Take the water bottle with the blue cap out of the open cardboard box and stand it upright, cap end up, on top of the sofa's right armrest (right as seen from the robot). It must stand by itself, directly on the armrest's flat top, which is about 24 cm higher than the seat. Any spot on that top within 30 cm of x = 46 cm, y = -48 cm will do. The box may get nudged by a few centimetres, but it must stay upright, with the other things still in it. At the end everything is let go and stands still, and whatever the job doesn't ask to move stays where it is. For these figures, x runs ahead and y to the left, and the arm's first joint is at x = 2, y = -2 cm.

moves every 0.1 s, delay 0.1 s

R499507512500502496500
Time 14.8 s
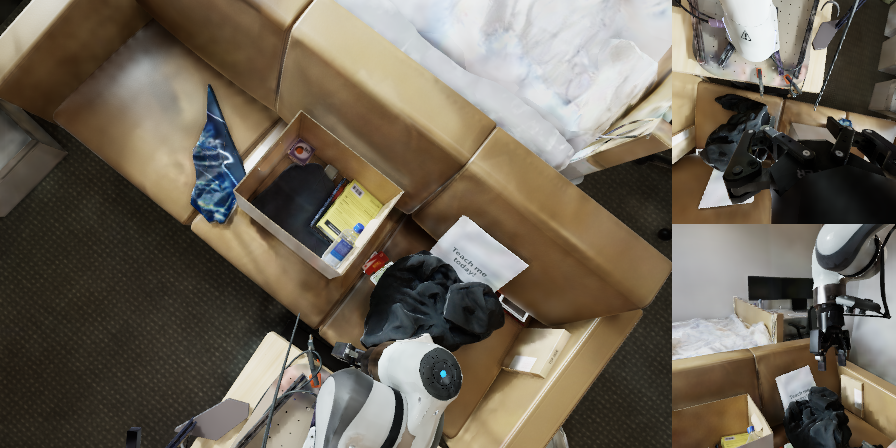C586 R514739191471594482413482546084e495633098

R499515523499504492500
R498522535498506488500
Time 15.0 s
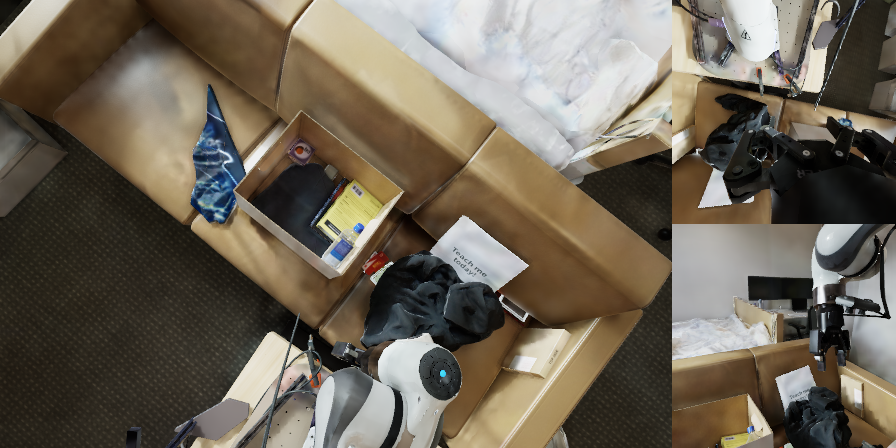C586 R514740193473595483413483546084e495633099

R497527542497507486500
R498528546497507485500
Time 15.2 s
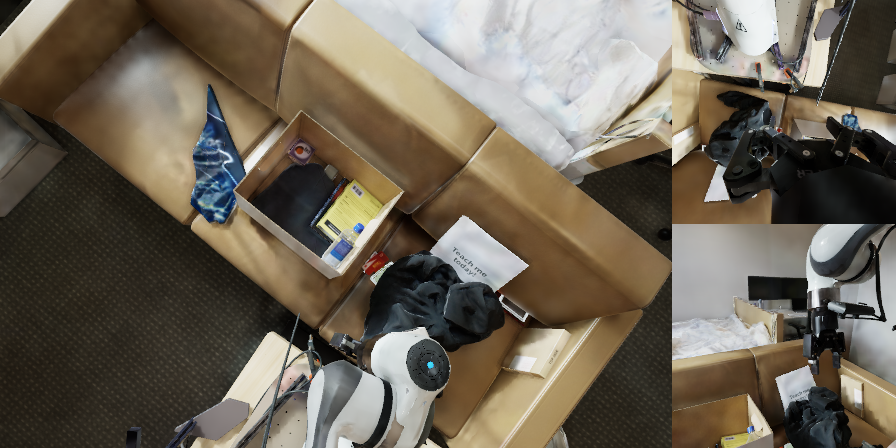C586 R513744198478596483414489549084e495631104

R500520536497505488500
R501520537497506488500
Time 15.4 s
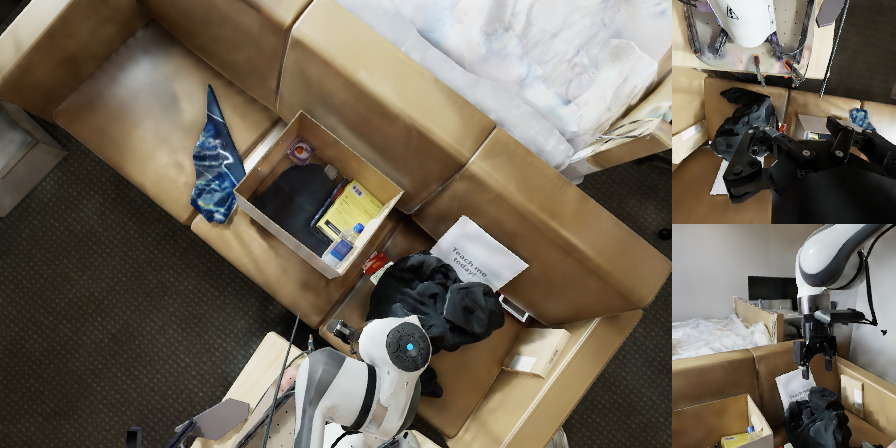C586 R512748203484597483414495551084e497630110

R502520540498507487500
R502523545498508486500
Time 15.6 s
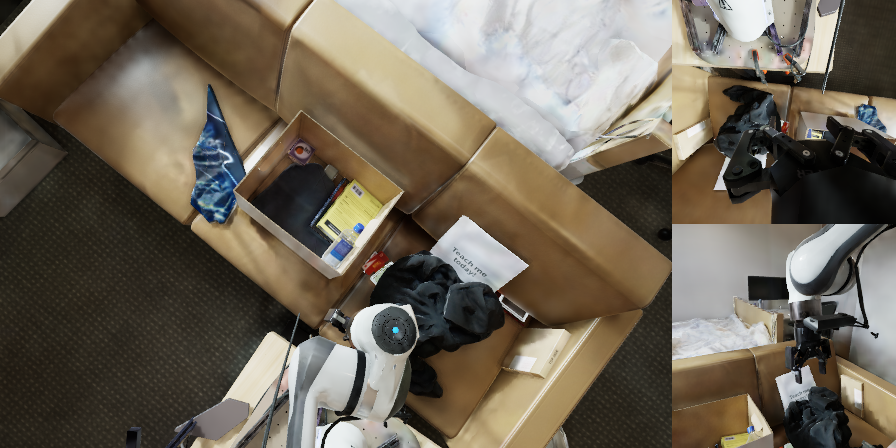C586 R512750207489598482416501554084e498629116

R501519538498506489500
R501521540498507488460
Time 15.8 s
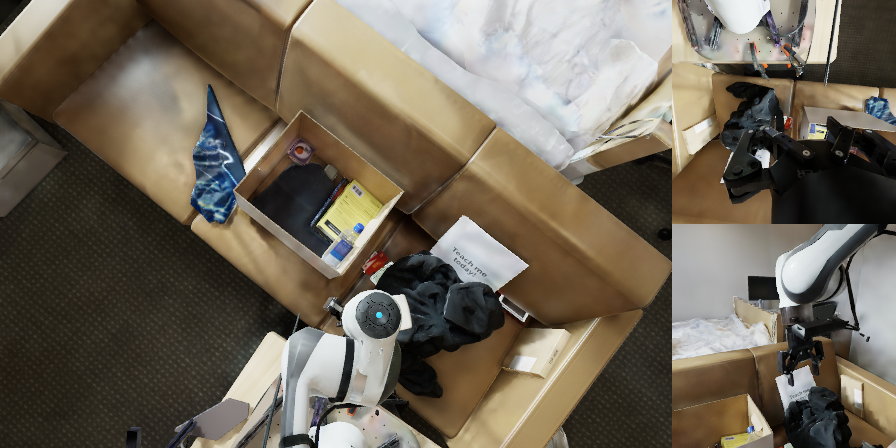C586 R511754213495598482417507556084e499629122

R503522543498507487460
R503525547498508486460
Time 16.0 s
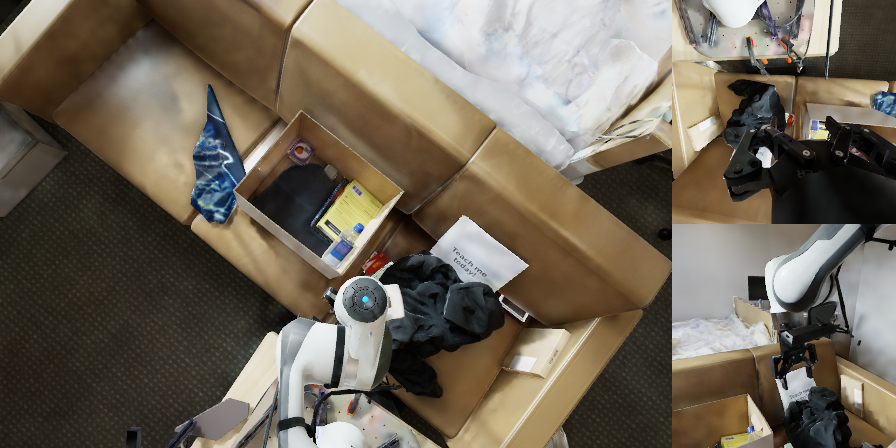C586 R512756217501598481419512558072e501629128

R501521540499507489466
R500523542499507489475
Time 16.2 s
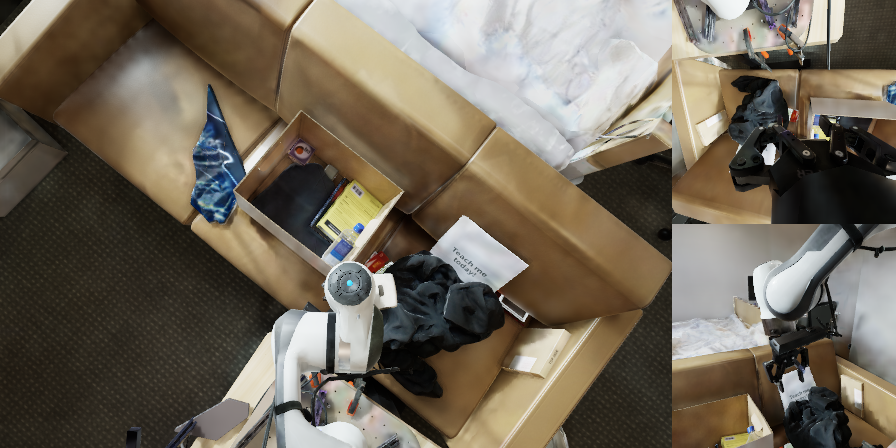C586 R511760222507598480422518560055e503630135

R501524544499508488484
R500525548499509487493
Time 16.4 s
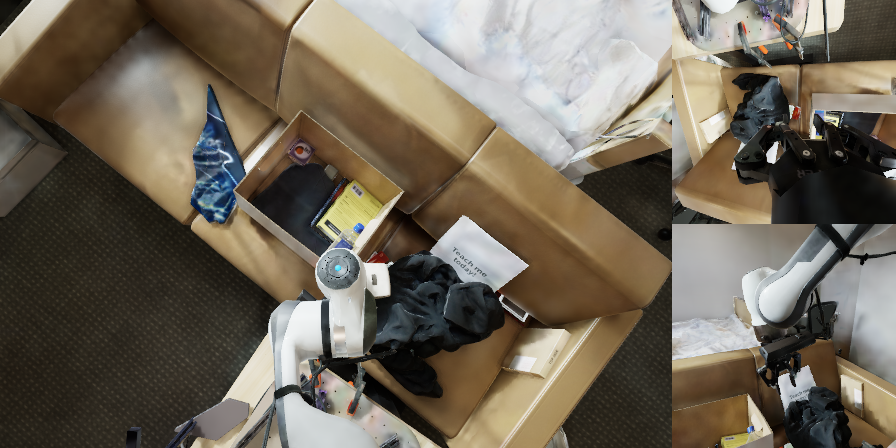C586 R512763227512597479425523562038e506631142

R498521541499507490500
R497523541499507489500
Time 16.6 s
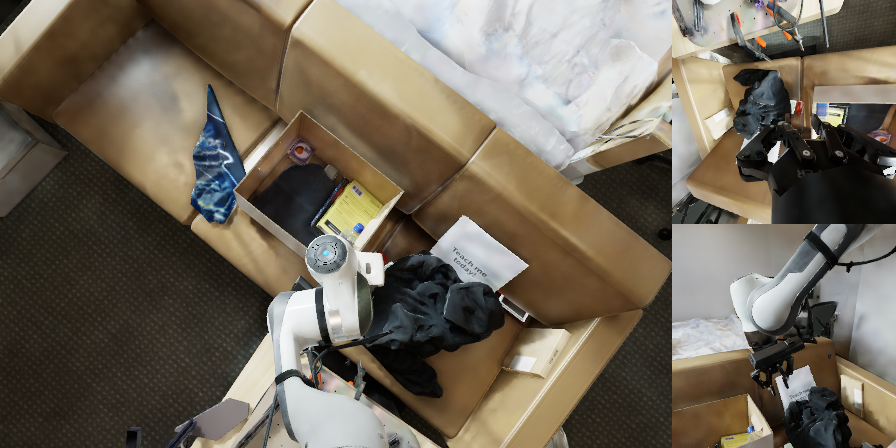C586 R512766233517596479429527565038e508633150

R498523541498508488500
R499523544497509485500
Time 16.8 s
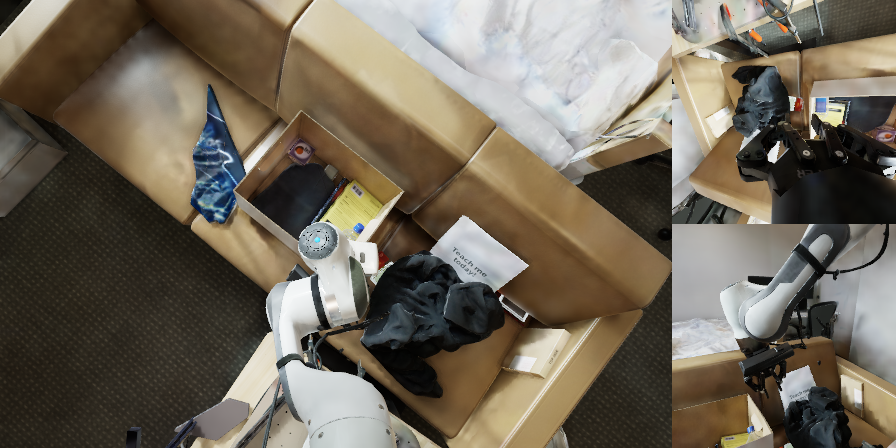C586 R511770238521595478432531566038e510636157

R499519537497507488500
R501521539497508487500
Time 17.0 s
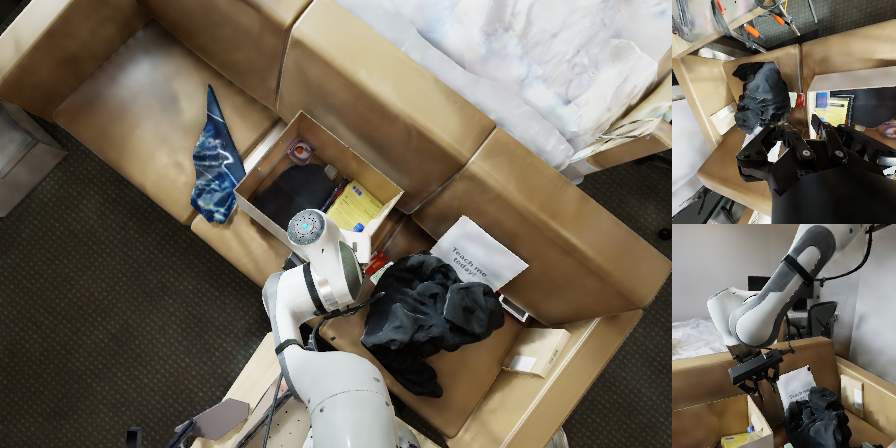C586 R510773243527593476436535568038e511640164

R503523540497508486500
R503525544498509484500
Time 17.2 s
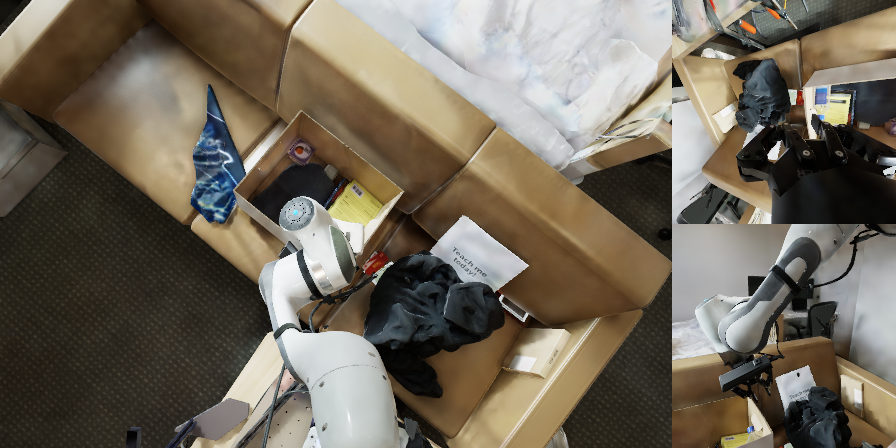C586 R510776248531592475440539570038e511644170

R502521537498507487500
R502525537498508486500
